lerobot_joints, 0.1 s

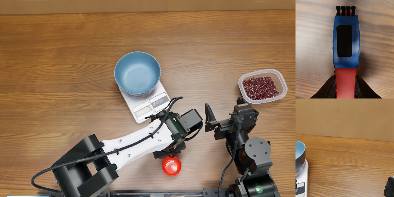R joints 12 23 10 0 0 1, 264 -199 213, 97 18 -18, 19 -98 0, 89. L joints -58 108 71 -55 5 -76, 158 -36 55, -9 -1 -100, 30 -95 -1, 17. Camera 40 11 904, 34 1 -94, -1 -100 -2
{"right_j1.pos": 11.8, "right_j2.pos": 22.5, "right_j3.pos": 10.4, "right_j4.pos": 0.4, "right_j5.pos": 0.5, "right_j6.pos": 1.3, "right_grip.pos": 100, "left_j1.pos": -58.5, "left_j2.pos": 108.3, "left_j3.pos": 71.4, "left_j4.pos": -54.8, "left_j5.pos": 5.0, "left_j6.pos": -75.8, "left_grip.pos": 19}

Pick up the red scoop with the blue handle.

{"right_j1.pos": 11.8, "right_j2.pos": 22.5, "right_j3.pos": 10.4, "right_j4.pos": 0.4, "right_j5.pos": 0.5, "right_j6.pos": 1.3, "right_grip.pos": 100, "left_j1.pos": -58.4, "left_j2.pos": 107.9, "left_j3.pos": 71.8, "left_j4.pos": -55.0, "left_j5.pos": 5.0, "left_j6.pos": -75.7, "left_grip.pos": 0}
